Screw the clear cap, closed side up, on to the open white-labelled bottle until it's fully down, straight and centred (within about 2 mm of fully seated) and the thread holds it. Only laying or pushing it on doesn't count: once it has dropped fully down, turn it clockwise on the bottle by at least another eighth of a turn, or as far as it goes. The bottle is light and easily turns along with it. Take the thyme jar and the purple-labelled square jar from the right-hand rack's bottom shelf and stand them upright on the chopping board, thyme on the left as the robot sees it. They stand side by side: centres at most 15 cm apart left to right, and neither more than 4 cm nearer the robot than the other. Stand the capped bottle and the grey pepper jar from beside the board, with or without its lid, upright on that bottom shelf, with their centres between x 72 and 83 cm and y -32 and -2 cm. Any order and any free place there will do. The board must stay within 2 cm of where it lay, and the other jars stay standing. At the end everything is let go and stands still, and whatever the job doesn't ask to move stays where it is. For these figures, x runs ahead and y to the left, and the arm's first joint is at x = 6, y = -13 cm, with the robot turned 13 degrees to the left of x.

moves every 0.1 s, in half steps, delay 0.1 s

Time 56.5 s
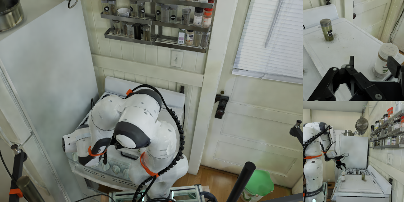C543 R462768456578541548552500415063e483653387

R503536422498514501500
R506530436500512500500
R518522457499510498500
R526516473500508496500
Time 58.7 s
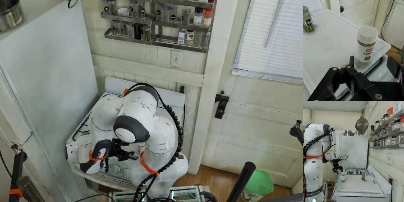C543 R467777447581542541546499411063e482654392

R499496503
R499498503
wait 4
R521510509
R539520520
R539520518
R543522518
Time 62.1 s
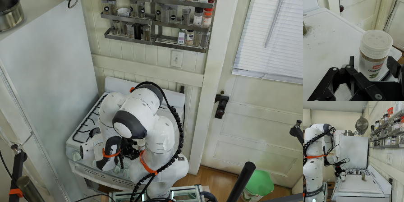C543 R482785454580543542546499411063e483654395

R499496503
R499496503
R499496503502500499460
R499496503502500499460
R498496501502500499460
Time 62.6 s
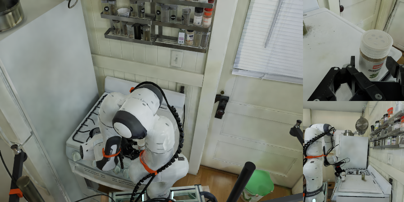C543 R482785454580543542546500411051e483654395

R500498500500500500460
R500498500500500500460
R500498500500500500460
R500498500500500500460
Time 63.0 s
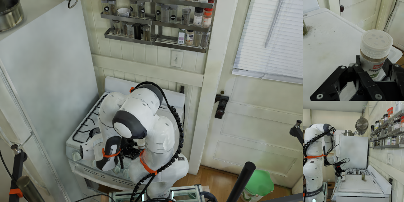C543 R481785454580543542546500411042e483653395

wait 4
R500466500
R500434500
R503392507501498497490
R504360518503494497490
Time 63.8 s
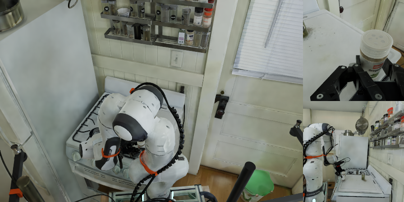C543 R481780455581542541545499411042e485653387

R516348543511488494490
R527348562514486491490
R539360575515484488490
R544368588516482486490
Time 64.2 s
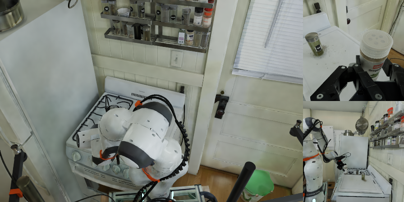C543 R481758464579537548550505414042e491655367

R544376595517480483490
R541384598515478484490
R539388599515478484490
R537390599515478484490
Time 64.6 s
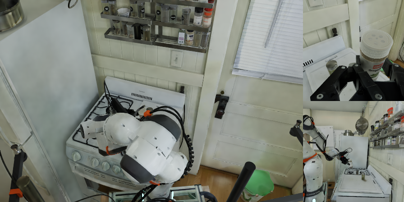C543 R485739479576525559559510420042e494657357

R537388599515480484490
R533388601513480484490
R531386601513480484490
R528386605513480484490
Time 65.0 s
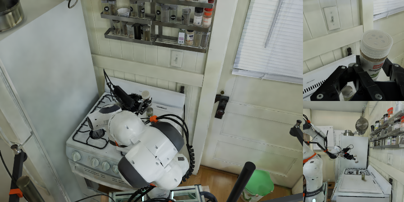C543 R490721494571513569568514428042e494659354

R528386605513480484490
R526388605513480484490
R526390605513482484490
R525392608514482486490
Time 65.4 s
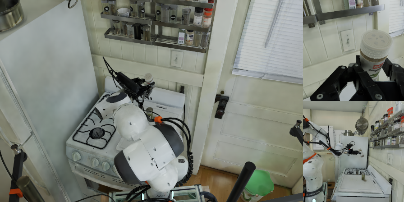C543 R494702509564499577576515436042e492658355

R524396611515482488490
R524402617515480488490
R526406621515480490490
R524408623514480491490
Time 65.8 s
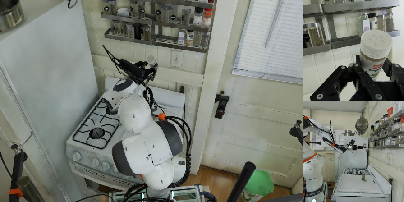C543 R497683522556486582583514446042e491657360

R524414621512482491490
R522418618510484492490
R521426609507488495490
R521434601504490499490
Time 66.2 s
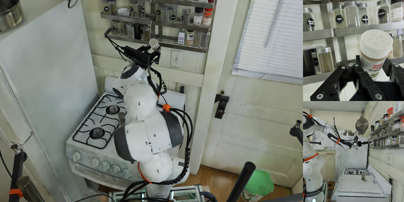C543 R500666536548476584587513453042e492654369

R515462575500492500490
R511488552496494501490
R506508534
R505516524
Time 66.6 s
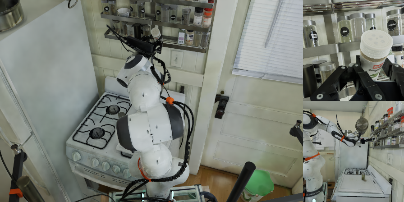C543 R501660543546474585589514456042e493653375

R507518519
R506518517
R507514514
R504508511
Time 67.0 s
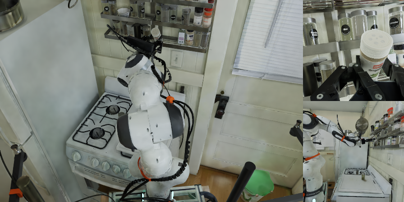C543 R502661545546476586589513456042e493652377

R501504508
hold
hold
hold
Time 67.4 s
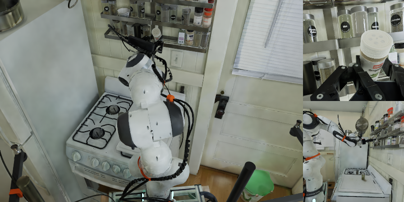C543 R502662546546477586589513456042e493652378

R499498496
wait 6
R509502524512500498490
R517504551523500494490
R524514570527502492490
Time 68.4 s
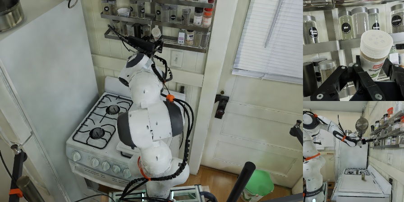C543 R503661547544472585590513458042e493652381

R524526583523502494490
R519532580516502496490
R515530574512502498490
R510526562510502498490
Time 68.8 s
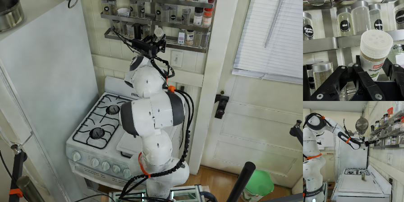C543 R507665557543463582590514459042e495652392

R510522556508502499490
R510520550504502500490
R510516545501502502490
R508512538491504503490
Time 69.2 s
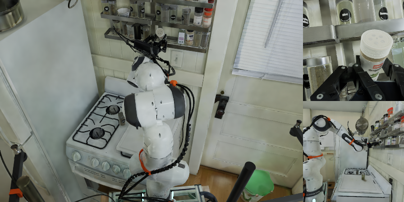C543 R508668564543462581590515459042e497652399

R506508532481502505490
R503506526471504509490
R508504521467506508490
R507504514465506509490
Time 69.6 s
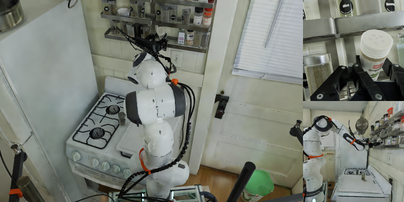C543 R509669568544471585590515459042e497652401

R506504511462504508490
R507502508462504508490
R507502506462504508490
R505504507462502508490
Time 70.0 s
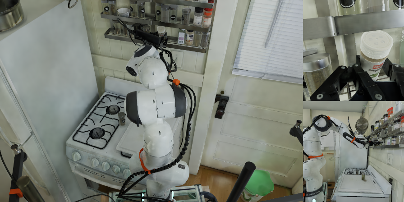C543 R509670569546489588589513456042e498652401

R505502507462502508490
R505502507462502508490
R503502509462502508490
R503502509462500506490
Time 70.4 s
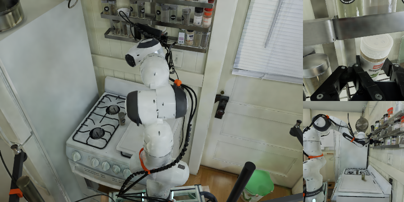C543 R510670570547507588587510453042e498652401

R502502512463498505490
R502502512464498507490
R501502515464498507490
R500504517462498508490
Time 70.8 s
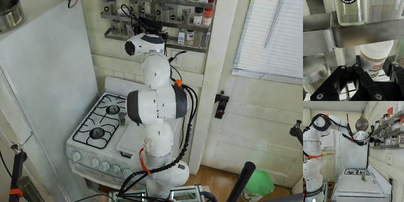C543 R510670570546524585587506451042e499652401

R500506517462496508490
R500512517467498504490
R500518517473498502490
R497520516479498501490
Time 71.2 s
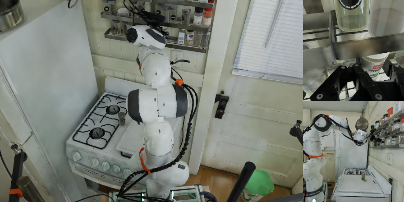C543 R511670571544537581587503451042e499653403

R496522512485498501490
R495522510487500500490
R496522506489500500490
R496522506489500500490
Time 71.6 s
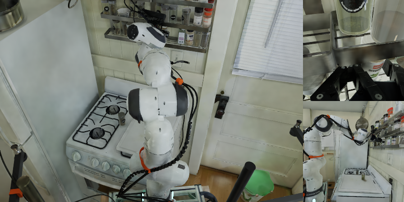C543 R511670572544539581587503451042e499653405

R495522504489500500490
R495518504489498500490
R497512503493498498490
R499504503
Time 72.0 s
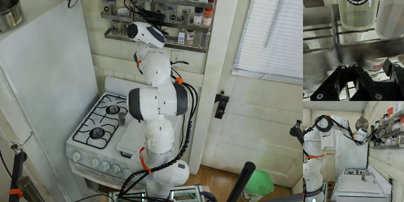C543 R510673572544542579588500452042e500653406

hold
hold
hold
hold
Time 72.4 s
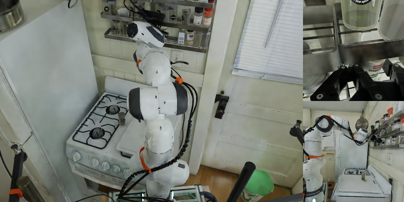C543 R510673573544543579588500452042e500653406

R501502497500500500517
R501502497500500500517
R501502497500500500517
R501502497500500500512
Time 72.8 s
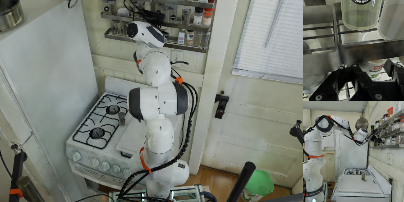C543 R510673573544543579588500452056e500653406

hold
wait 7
R490490478
R478480459
R466468436
